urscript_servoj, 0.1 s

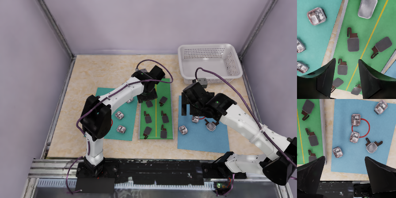R joints 43 70 66 -56 25 35, 238 -162 184, 59 -1 -80, 0 -100 1, 87. L joints -39 111 95 -58 -21 -54, 342 68 107, 41 12 -90, 29 -96 1, 47. Camera -157 25 954, 51 3 -86, 1 -100 -3
servoj([0.7461, 1.2287, 1.1540, -0.9851, 0.4428, 0.6184]) # right
rq_move(0) # right
servoj([-0.6856, 1.9458, 1.6567, -1.0142, -0.3716, -0.9442]) # left
rq_move(117) # left

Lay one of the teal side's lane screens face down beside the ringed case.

servoj([-0.6643, 2.0708, 1.7383, -0.9942, -0.3424, -1.0369]) # left
rq_move(118) # left
